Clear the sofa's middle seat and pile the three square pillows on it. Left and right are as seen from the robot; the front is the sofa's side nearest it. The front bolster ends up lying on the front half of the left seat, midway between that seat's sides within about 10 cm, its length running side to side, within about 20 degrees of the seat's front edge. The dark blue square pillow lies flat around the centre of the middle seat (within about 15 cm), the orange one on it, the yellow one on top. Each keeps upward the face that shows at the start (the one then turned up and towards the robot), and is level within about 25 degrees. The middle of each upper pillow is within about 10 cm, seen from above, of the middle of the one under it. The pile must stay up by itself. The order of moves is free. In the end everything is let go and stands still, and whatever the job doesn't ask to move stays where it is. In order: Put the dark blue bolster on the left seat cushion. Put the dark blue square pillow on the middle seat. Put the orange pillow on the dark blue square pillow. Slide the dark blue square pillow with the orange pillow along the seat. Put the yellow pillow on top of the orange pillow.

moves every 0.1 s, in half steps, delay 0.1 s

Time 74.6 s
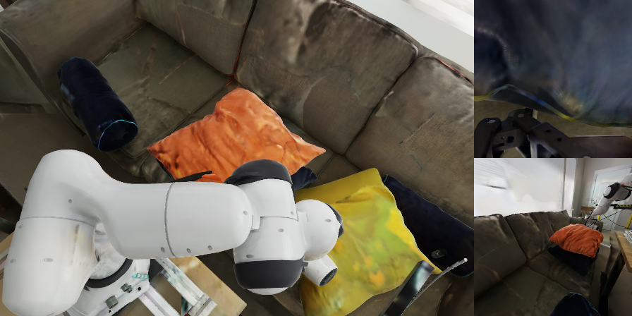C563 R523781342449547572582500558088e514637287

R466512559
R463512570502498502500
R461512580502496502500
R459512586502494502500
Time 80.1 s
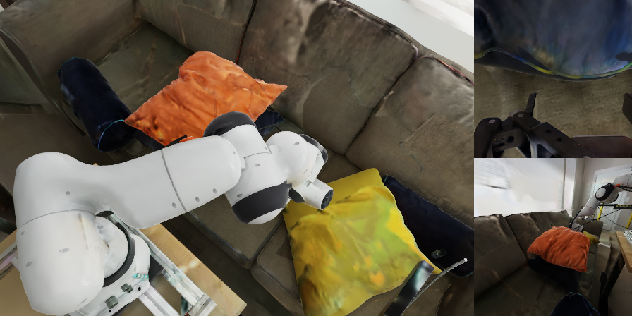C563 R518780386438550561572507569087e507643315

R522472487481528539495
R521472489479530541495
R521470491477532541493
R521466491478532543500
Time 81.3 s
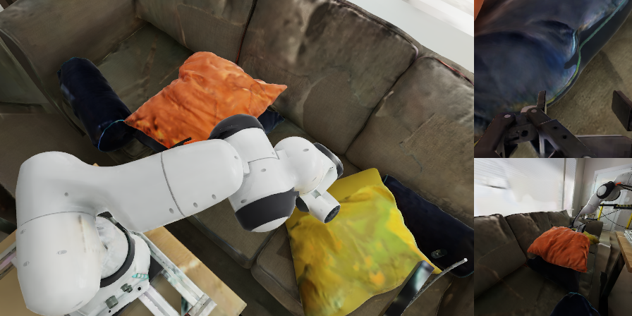C563 R527771386448541575577560521070e509638311

R502470500476534542500
R504474499476532542500
R502476502473532540500
R501478506473532540500
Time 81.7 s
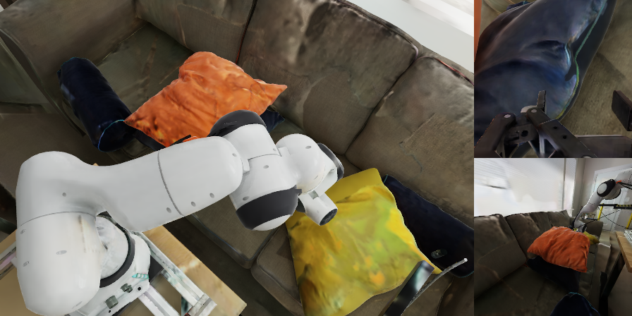C563 R528768387453539579566575502070e510634311

R499480510473534540500
R496480513473534540500
R494482515475532540500
R494482515475532540500
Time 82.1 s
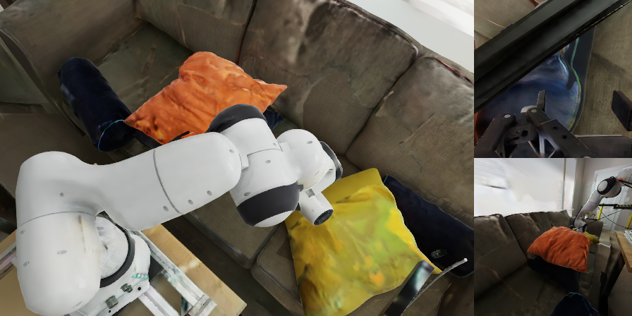C563 R529766389459541582550585483070e510630312

R495484511482524529500
R496484513480524529500
R496482513480526531500
R497484510483520527500
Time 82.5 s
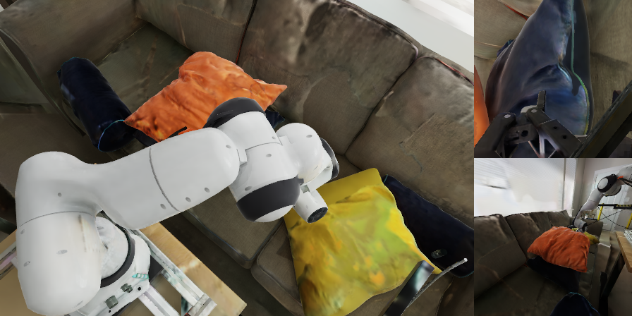C563 R528765391464543583534589469070e509627313

R497486506488512518500
R498488502493506511500
R500490502495504507500
R500492502497504506500
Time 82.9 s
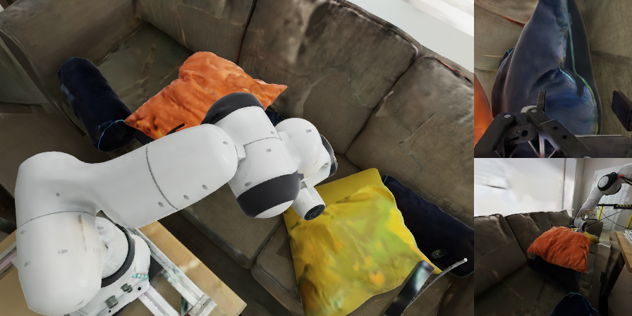C563 R528764392466544583526589463070e509625313

R502492502499502504500
R503492504
R502494502
R500496500
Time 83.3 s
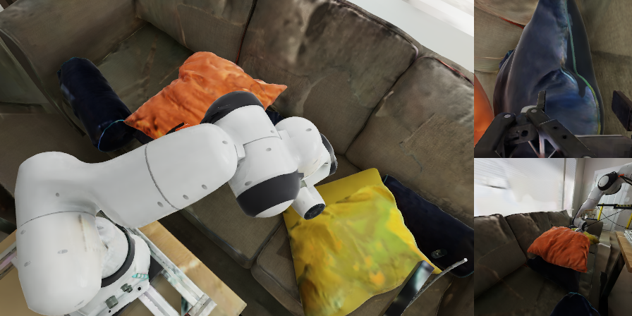C563 R528764392466544583524589462070e509624313

hold
R499500496
R499500496
hold
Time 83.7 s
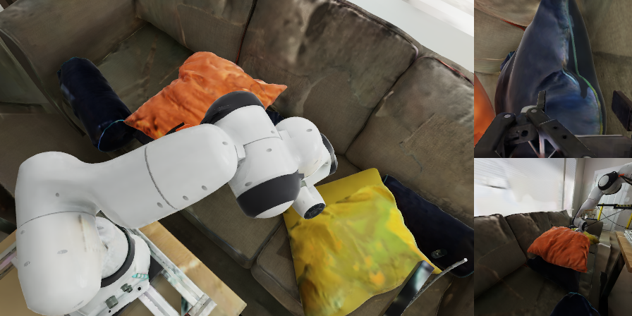C563 R528763392466544583523589462070e509624313

hold
hold
hold
hold
